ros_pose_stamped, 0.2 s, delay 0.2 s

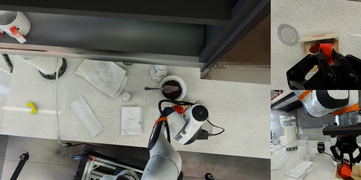R 401 -201 104, -1 -1 -100, -27 96 -1, 27. Camera 232 20 1462, 19 5 -98, 27 -96 0
pose: {position: {x: 0.4010, y: -0.2008, z: 0.1043}, orientation: {x: 0.136, y: -0.991, z: 0.005, w: 0.006}}
gripper: {position: 0.0270}

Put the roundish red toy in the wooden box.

pose: {position: {x: 0.4066, y: -0.1992, z: 0.1052}, orientation: {x: 0.143, y: -0.990, z: -0.003, w: -0.002}}
gripper: {position: 0.0004}
